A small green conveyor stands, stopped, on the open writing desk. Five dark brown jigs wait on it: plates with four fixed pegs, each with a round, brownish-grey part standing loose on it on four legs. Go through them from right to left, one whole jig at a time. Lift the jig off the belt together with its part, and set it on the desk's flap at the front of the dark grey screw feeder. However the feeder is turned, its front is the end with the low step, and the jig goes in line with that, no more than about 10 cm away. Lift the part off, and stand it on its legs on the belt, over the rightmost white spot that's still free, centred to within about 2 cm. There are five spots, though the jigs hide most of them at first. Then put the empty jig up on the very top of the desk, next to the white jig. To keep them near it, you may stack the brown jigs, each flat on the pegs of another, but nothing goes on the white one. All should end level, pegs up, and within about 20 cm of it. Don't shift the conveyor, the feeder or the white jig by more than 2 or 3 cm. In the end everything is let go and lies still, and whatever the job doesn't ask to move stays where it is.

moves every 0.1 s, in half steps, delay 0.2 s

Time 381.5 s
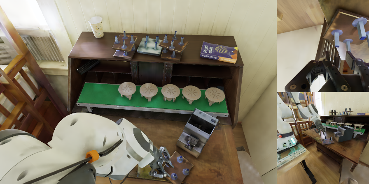C551 R526719308561573470544500590040e453576265

hold
hold
R498494499
R500494497
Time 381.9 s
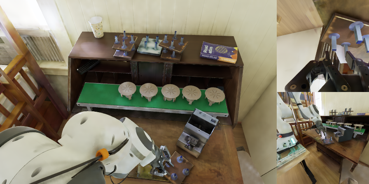C551 R526721309560575470544500590040e456577266

R500494497
R500494497
R500494497
R500494497
R500494497
R500494497
R510512490
R520528485
R526540480
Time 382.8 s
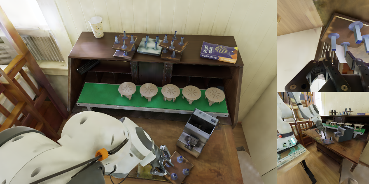C551 R526721310560574470544501590040e456577266

R522546482
R517550485502506504500
R516546492503506502500
R517542498503506502500
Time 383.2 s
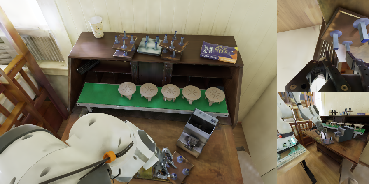C551 R529723307562573471541501591040e459578267

R517540501504506501500
R517538501504506501500
R516536500504506501500
R517536498502508501500
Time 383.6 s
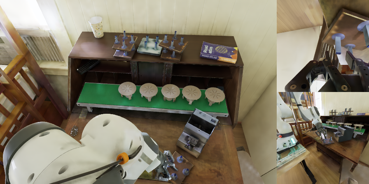C551 R531726306561574471541502591040e464579268

R514532498502508501500
R513528500503506500500
R510524500503506500500
R508520499503506500500
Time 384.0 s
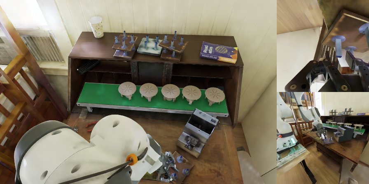C551 R532729305561574471541501591040e467580268

R507518501501506498500
R507516501501506498500
R506516499
R504512501
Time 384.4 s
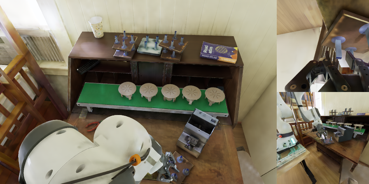C551 R533730305561574471542501591040e469580269

R502508501
hold
hold
R499494502
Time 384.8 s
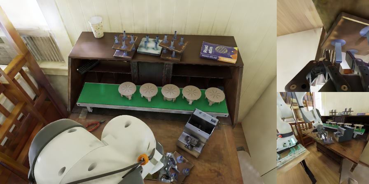C551 R534732305560575470544501590040e472581270

R499494502
R498494499
R498494499
R500494497
R500494497
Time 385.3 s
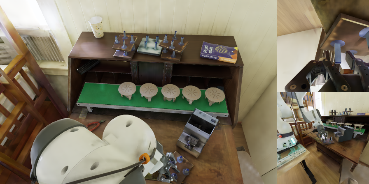C551 R533732306560574470544501590040e473582270

R500494497
R500494497500500500460
R500494497500500500460
R500494497500500500464
R497496498500500500474
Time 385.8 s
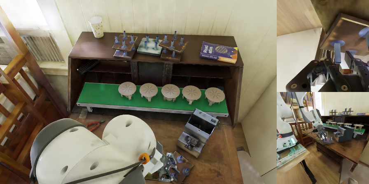C551 R534732306560574470544501590031e472582270

R499496502502500501483
R499496504502500501486
R499496504502500501486
R499496504502500501486
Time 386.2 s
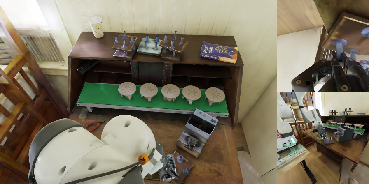C551 R533732305560574470544501590014e472581270

R499478504
R499458504
R500432503
R503408500
R505416497499496494490
R508432493499496492490
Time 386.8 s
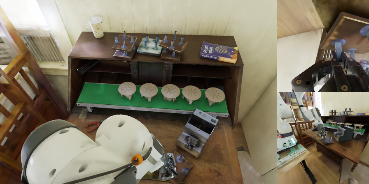C551 R533729306557576470545501589013e468580269

R509454492498496493490
R506472492497498495490
R507480495
R507482498
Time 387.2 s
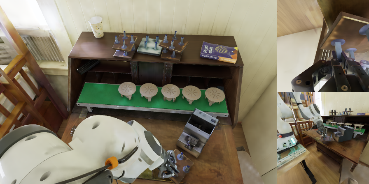C551 R533722306558576470545500589013e459577266

R508482499
R508484499
R508488496
R505494494
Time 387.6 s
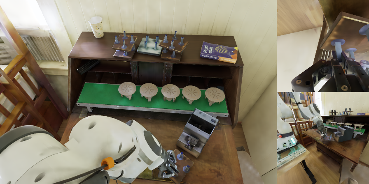C551 R533721306559575471544500590013e458577265

R503498492
R502502494
R502502497
hold
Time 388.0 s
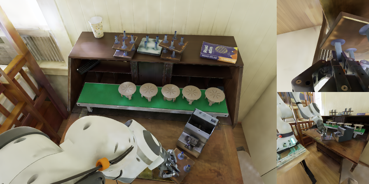C551 R533719306560574471544500590013e456577265

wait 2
R500502503
R500502503
R500502503
R500502503
R500502503
R500502503
R501460506500498500490
R500416510500496500490
R500374523501490498490
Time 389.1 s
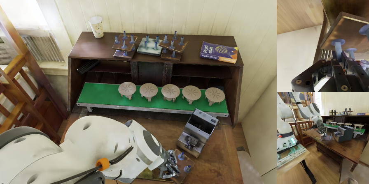C551 R533719305560574470544501590013e455577264

R497344536504482495490
R489334550506474492490
R481336553506470492490
R474348559505466494490
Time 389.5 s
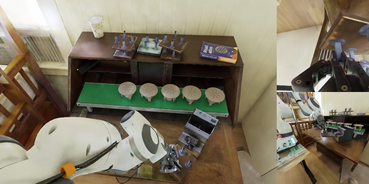C551 R533706308558576469542504590013e443576260

R472358562504464495490
R471368569502460497490
R472374577502458497490
R475378590502456497490
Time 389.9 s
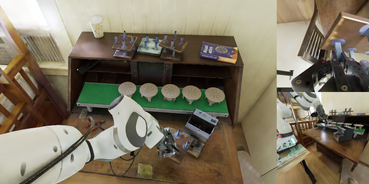C551 R530685319563575481527502596013e427577249

R476382598501456498490
R475388608501454498490
R476394614502452501490e515498481
R475402621502452501490e523494493
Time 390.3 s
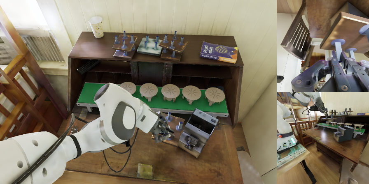C551 R525669331567574496505501600013e421579240

R476406627502450501490
R480418625504454501490
R484432620506456502490
R489444614505460504490
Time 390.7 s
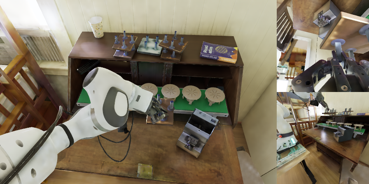C551 R519655347567574511481503598013e422579237

R493454615505462504490
R495458616503462505490
R494458617505462507490
R494460620505462507490
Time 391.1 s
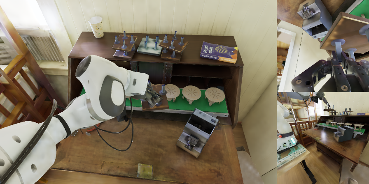C551 R514647359564574523462503593013e426578237

R493460622506464505490
R494462620505464504490
R494466623505464504490
R493468625506464505490
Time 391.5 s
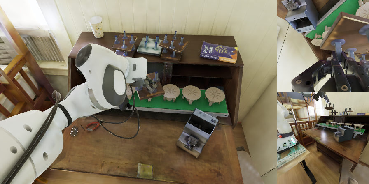C551 R510641372558574534446503584013e431577240

R495470626506464505490
R496472627506464505490
R495472629505464504490
R495474629505466504490
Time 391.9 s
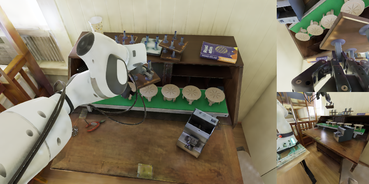C551 R506636385550575543432503573013e437575245

R496476630505466504490
R495480632508466503490
R497482633508468503490
R498486634506468502490
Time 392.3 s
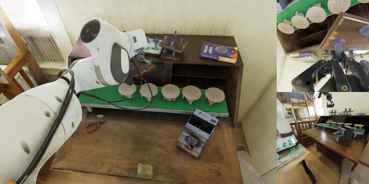C551 R501631399541575551420503560013e442575252

R497488636506470502490
R498490634506470502490
R497492636505470504490
R499496637505470504490
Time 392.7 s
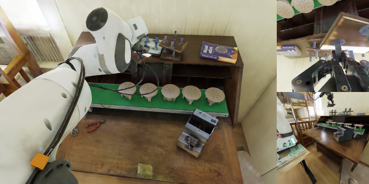C551 R497628412532575557411503546013e447576261

R504500618505478504490
R504504618503480502490
R499508617502478504490
R494510623502476504490
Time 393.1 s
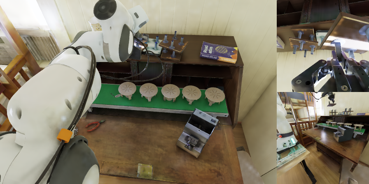C551 R493625426523575563405502532013e452578271

R492512629502476504490
R494514633502478504490
R496518634501478506490
R497524636501480506490
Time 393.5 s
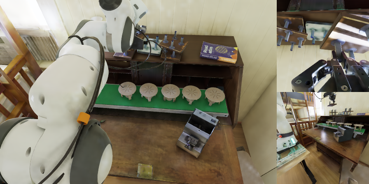C551 R489623438515574565402502519013e456582280

R497528636501480506490
R496534637503482505490
R497538633503484505490
R505538609503490505490
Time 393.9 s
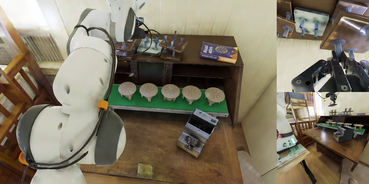C551 R485623452506575566400503507013e461589293

R509548599502494504490
R511552586500496503490
R511556580
R511554570500500503490
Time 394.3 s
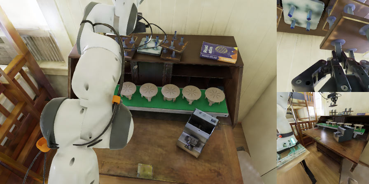C551 R483624463500575567400501499013e464599304

R514558557
R516560544
R518562532
R516560525
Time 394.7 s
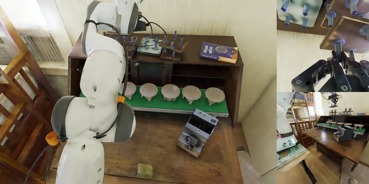C551 R482627470497574567400500496013e465606311

R514554524
R514554524
R515556522
R515558522
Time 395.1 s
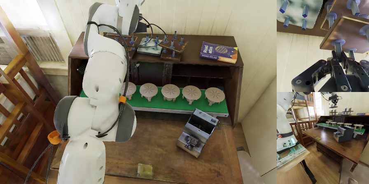C551 R482629470497575566400499496013e465608312

R515556522501506498490
R514554521501506498490
R514550521504506498490
R514548521504506498490
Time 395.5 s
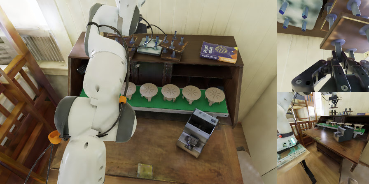C551 R482631471497575566400499496013e465608312

R514548518503506500490
R515548517
R513542516
R511530512
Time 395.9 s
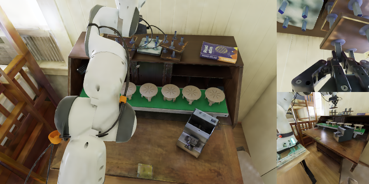C551 R482632472497575567400500496013e465609313

R511512506
R504498501
R502494497
R502494497
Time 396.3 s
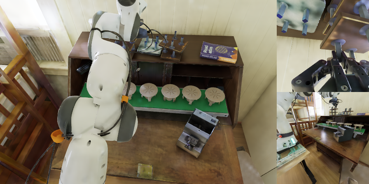C551 R483638474498574567400500497013e466611314

R500494497
R500494497
R500494497
R500494497
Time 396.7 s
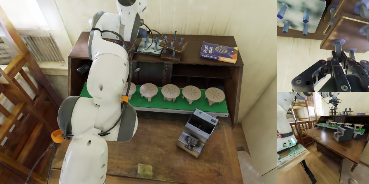C551 R484637473498574567400500498013e466611314

R500494497
R500496497
hold
hold
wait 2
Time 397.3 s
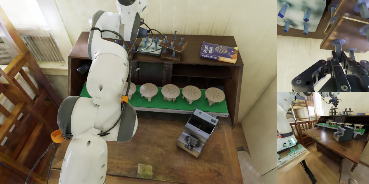C551 R484636473499574567400500498013e466610314

hold
R497502498
R497502498
R497502498
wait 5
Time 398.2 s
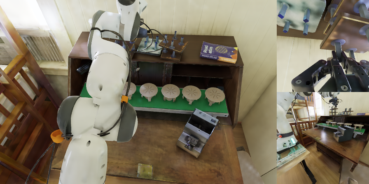C551 R484637473499574567400500498013e466610314

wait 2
R500504500
R500508500
R500510500
R500512500
R500510500
R500508500
R502506501
R502504501
R500504503
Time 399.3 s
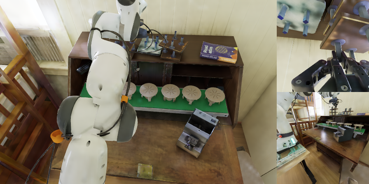C551 R484637473499575567400500498013e466610314

R502504501
R502504501
R502504501
R500504503
R500504503
R502504501
R500504500
R500504500
R500504500
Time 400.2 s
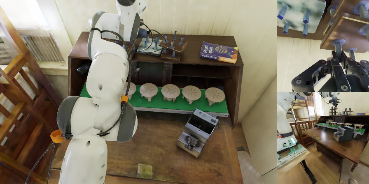C551 R484638473499574567400500498013e466610313

R500504500
R500504500
R500504500498498499520
R500504500498498499520
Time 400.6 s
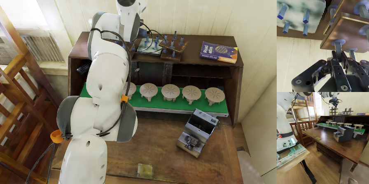C551 R484638473499574567400500498013e466610313

R500504500498498499520
R497508498497498500511
R497492485
R498472470
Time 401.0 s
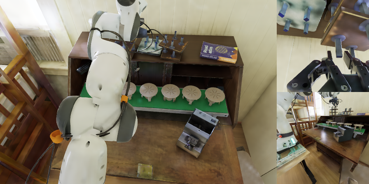C551 R484636473499573568400500499033e466610313

R500450452496498499540
R499436433496498499540
R499442415493498499540
R496452402492498501540
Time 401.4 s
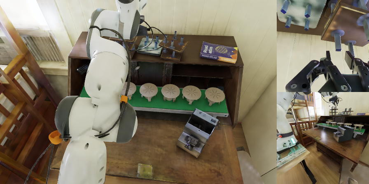C551 R484630472499572569400500499042e466607311

R496474395490496500531
R497492398491496498522
R498504409492496497512
R498510432494496495500
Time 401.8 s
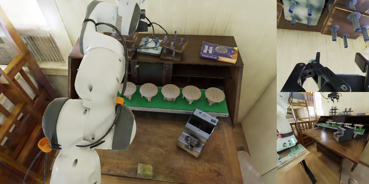C551 R484620462499572569400499499080e465597301

R498512445495496496500
R498510455
R501508460
R502506466
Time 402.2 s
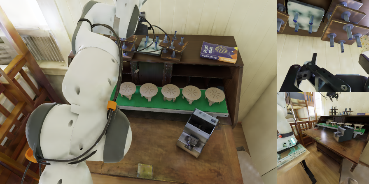C551 R484620452499574567400499499087e463589293

R502504468
R500502472
R498500473
R500498474
